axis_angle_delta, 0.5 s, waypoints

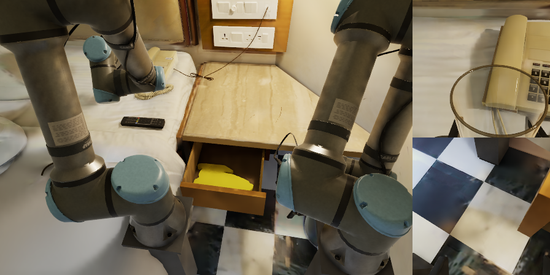R 199 -105 71, -31 40 -86, 86 50 -8, 88. L 569 535 373, 69 17 -70, 14 -99 -10, 62. Camera -328 2 1023, 65 17 -74, 17 -98 -8

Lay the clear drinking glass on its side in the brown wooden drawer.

right position: 0.0 0.0 0.0; rotation: -0.99 0.08 -0.06 0.1
left position: -4.4 -17.4 1.5; rotation: 0.11 0.60 -0.79 29.5; gripper: 2.1
